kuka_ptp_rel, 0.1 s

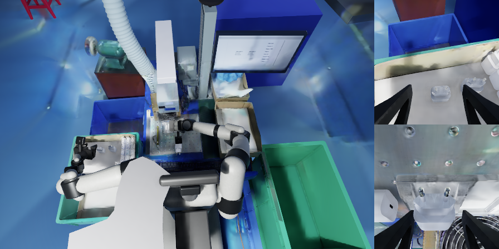R joints -51 18 -74 -85 -74 -13 -59, 499 33 34, 50 1 -87, 1 100 1, 53. L joints -20 88 -56 -74 79 -24 -31, 386 553 57, 80 -17 -57, -21 -98 0, 56. Camera -178 18 1226, 50 -3 -87, -7 -100 0

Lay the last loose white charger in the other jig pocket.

R: PTP_REL {A1 -0.97, A2 1.92, A3 -0.79, A4 -4.01, A5 1.23, A6 1.11, A7 -1.71}
R: GRIP(53.9)
L: GRIP(57.4)
